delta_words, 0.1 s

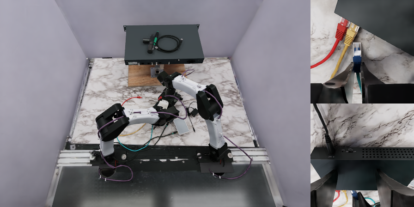R 70 893 492, 0 100 4, 81 2 -59, 59. L -11 903 387, -15 82 55, 94 29 -16, 10. Camera 933, 0 87 49, 100 0 0

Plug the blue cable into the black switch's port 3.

R right 11 down 10 away 3 tipright 2 open 1 L right 5 up 10 tipaway 5 cw 8 tipright 8 close 10
